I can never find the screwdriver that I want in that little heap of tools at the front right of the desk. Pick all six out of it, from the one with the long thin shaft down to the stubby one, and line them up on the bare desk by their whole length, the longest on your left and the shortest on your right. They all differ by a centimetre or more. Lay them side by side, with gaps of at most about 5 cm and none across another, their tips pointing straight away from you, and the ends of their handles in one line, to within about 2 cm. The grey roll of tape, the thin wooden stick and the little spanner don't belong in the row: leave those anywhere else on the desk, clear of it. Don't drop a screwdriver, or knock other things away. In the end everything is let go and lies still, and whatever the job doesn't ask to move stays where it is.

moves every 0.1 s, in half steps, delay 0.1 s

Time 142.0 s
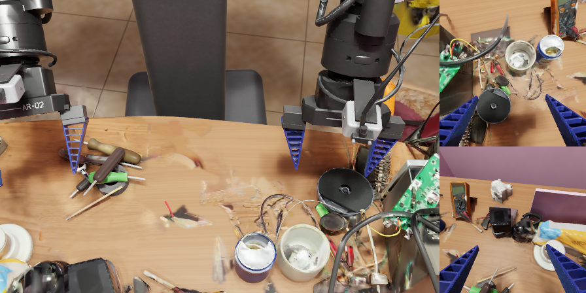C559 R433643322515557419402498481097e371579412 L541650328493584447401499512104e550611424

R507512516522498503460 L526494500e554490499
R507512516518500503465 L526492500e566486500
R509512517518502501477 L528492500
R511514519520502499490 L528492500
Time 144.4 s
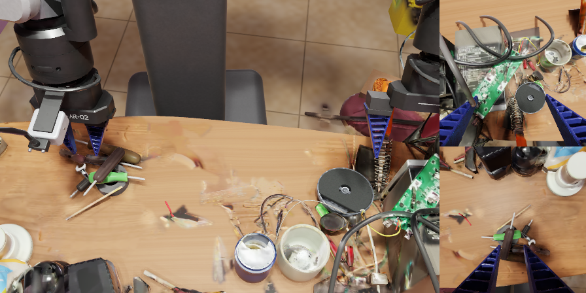C559 R444659342499594467401503512037e387593390 L570642329493584446401499512104e575602426

R511510511506512500500e513504483 L504500500
R511510513506510500500e511500479 L502500502
R507510508504510502500
R509510511504508500500
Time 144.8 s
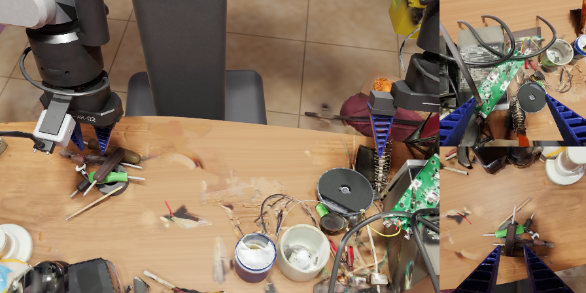C559 R446661344495596471402501520037e390594387 L571642329493584446401499512104e575602426

R509508509504508500500
R505506508504506500500e503494482
R506504506502506500500e501490478
R504504504502506502500
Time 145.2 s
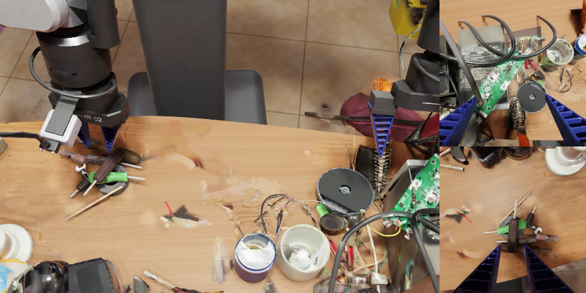C559 R447662346494596473403501526037e392595386 L571642329493584447401499512104e575602426

R506506506
R508506507502506500500
R506506506502506500500
R506506506502506500500e499490482
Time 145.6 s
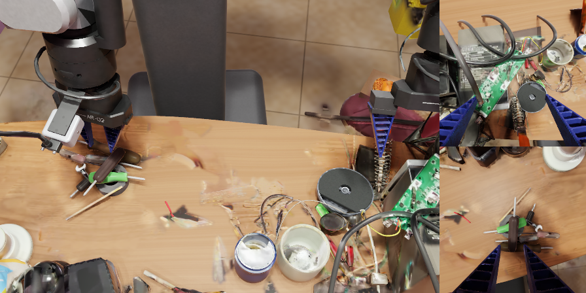C559 R448663346492596474404500529037e393595384 L571642329493584447401499512104e575602426

R504506506e497486478
R502504502500504502500
R504504506
R506504506502504500500
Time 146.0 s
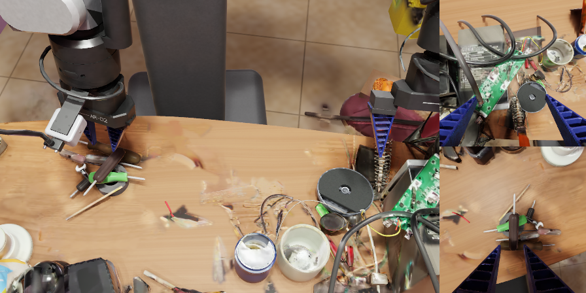C559 R449664348491596475406499533037e393594381 L571642329493584447401499512104e575602426

R506504506502506500500e501492484
R506506506502506500500e501488480
R504504502500504500500
R502504504
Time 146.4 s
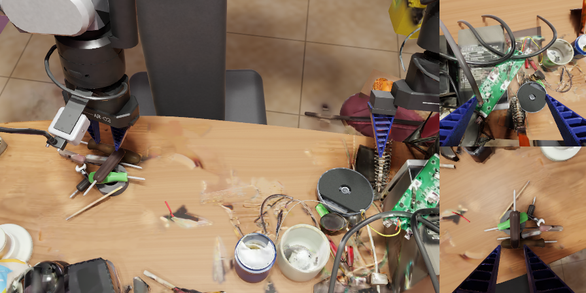C559 R450664349490597476407499536037e394593379 L571642329493584447401499512104e575602426

hold
hold
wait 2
R499524512
R499546522500496500500
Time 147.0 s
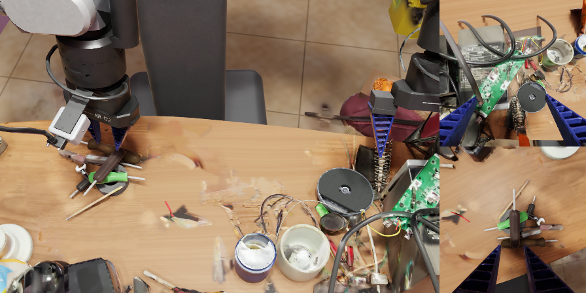C559 R450665349490597476407500537037e394593380 L571642329493584447401499512104e575602426

R495556520
R494552506
R492542495
R494534494
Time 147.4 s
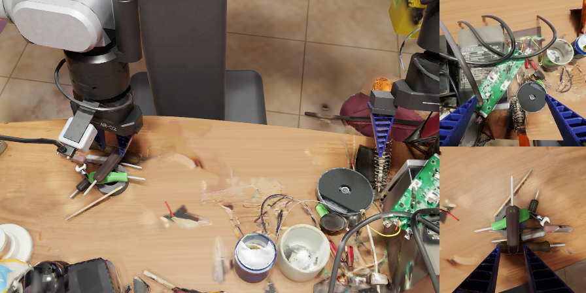C559 R450675351490597476406500535037e394595383 L571642329493584447401499512104e575602426

R496524494
R496520496
R498516498
R498514498
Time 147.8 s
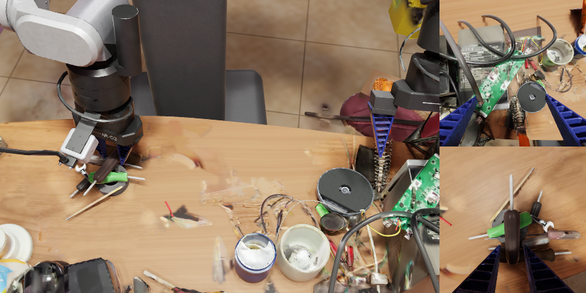C559 R449680350490597476407499536037e395596383 L571642329493584447401499512104e575602426

R498506500500500502463
R498502500500500502463
R500500500500500500477
R500500500500500500479
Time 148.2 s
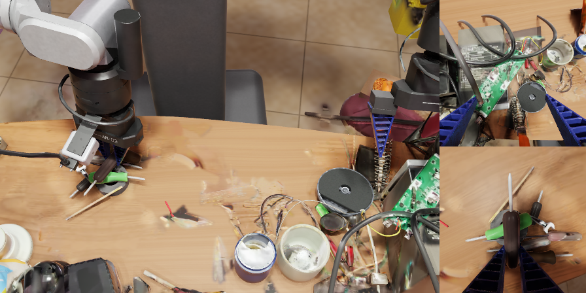C559 R449681350489596476407499536021e395596383 L571642329493584447401499512104e575602426

R500500500500500500479
R500500500500500500479
R500492500
R500484500
R500474498
R500468498
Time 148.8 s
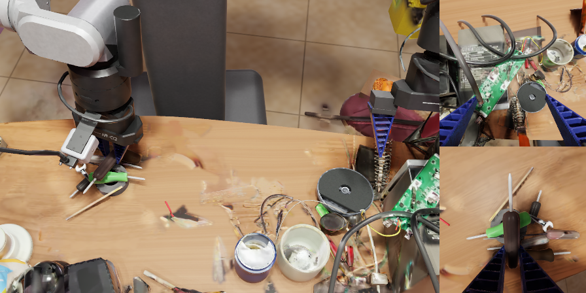C559 R449679350489597476407498535021e395596383 L571642329493584447401499512104e575602426

R500460498
R500454498e489480479
R502470496e493484482
R502490496
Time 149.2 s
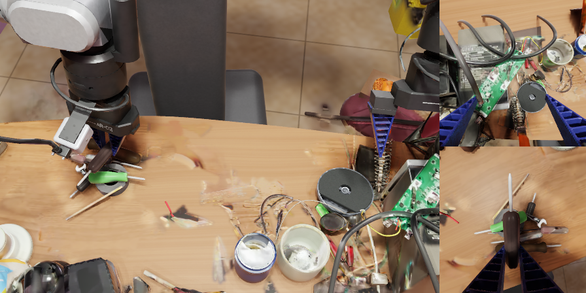C559 R449672350489596476407499536021e394594381 L571642329493584447401499512104e575602426

hold
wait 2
R527500510504494500490
R557500518510488499490
R573498519512484499490
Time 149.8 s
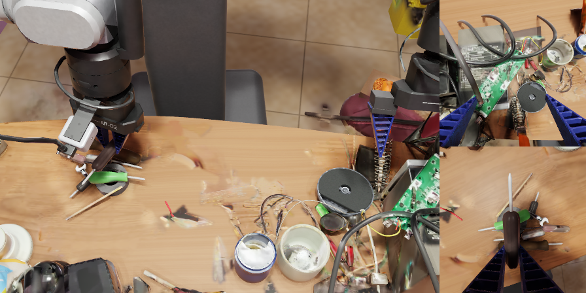C559 R453671351490597478406498533021e396594379 L571642329493584447401499512104e575602426

R567498516510484501490
R569498518510484499490
R541500511506492498490e532492470
R542500509506492500490e534488466
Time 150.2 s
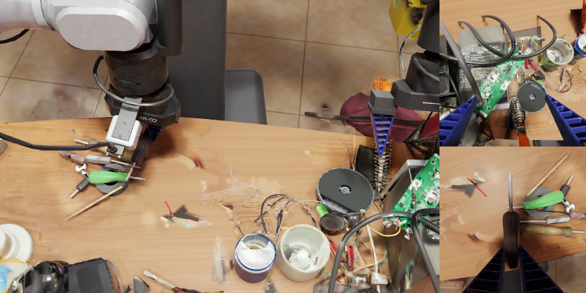C559 R467671355494599484403497523021e408597374 L571642329493584447401499512104e575602426

R553500511508486501490
R573498519510484497490
R543500511506490498490
R543506511506488498490e540490477
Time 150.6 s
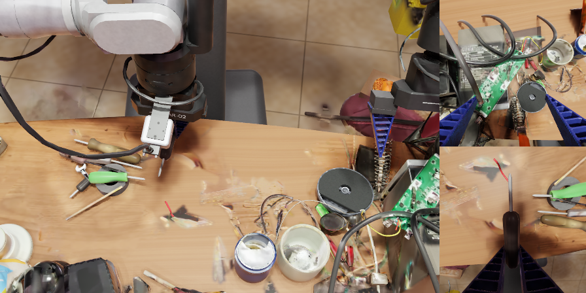C559 R478671358496599490401497514021e417596369 L571642329493584447401499512104e575602426

R557512516508486499490e554488473
R571512517508484499490
R541508511506490500490
R526526506506490498490
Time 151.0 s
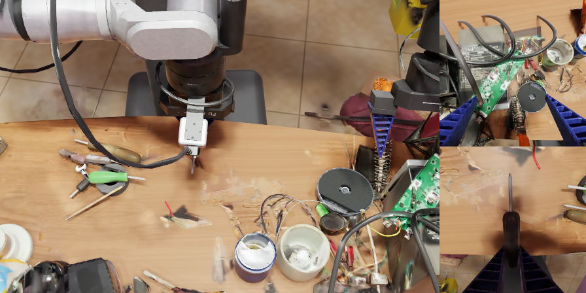C559 R489673361498600495400498504021e427595365 L571642329493584447401499512104e575602426

R520542505508488499490
R520544507508490499490e524496496
R512530503504496498490e516494493
R504524498
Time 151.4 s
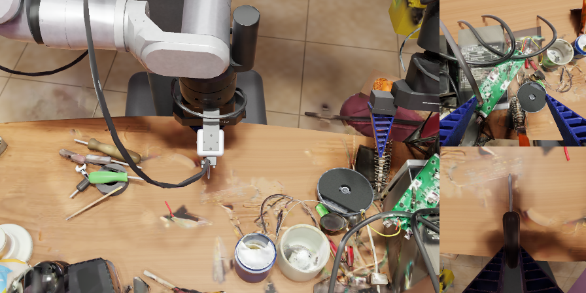C559 R494680363499600500400499497021e431595365 L571642329493584447401499512104e575602426

R502524502
R500522502
R498520500500498500490
R500514500
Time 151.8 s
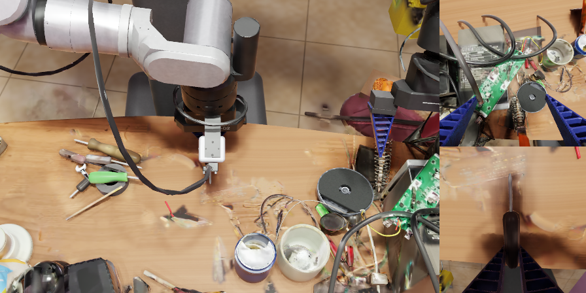C559 R494684363500600500400500497021e432595366 L571642329493584447401499512104e575602426

R500512500
R502512500
R500514500e506494494
R500514500e506494494
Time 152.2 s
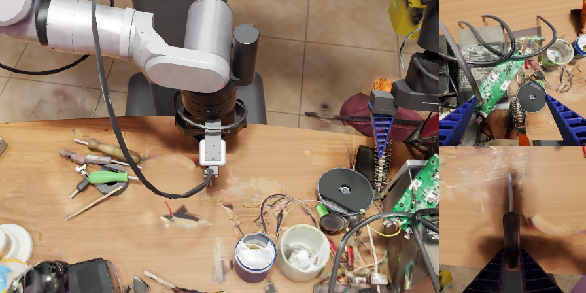C559 R494687363500600500400500496021e433596366 L571642329493584447401499512104e575602426

R498508498
R500504500500500502514
R502500500500500500510
R500500500500500500508
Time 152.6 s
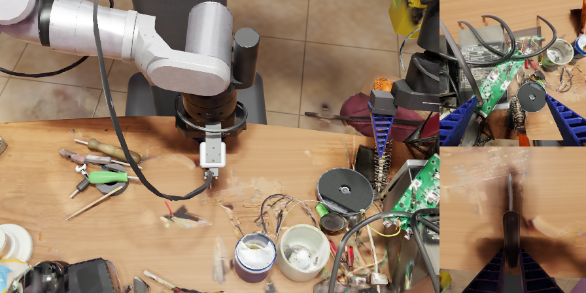C559 R494688363499600500400499496026e434595366 L571642329493584447401499512104e575602426

hold
hold
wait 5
R500480500
R500460500
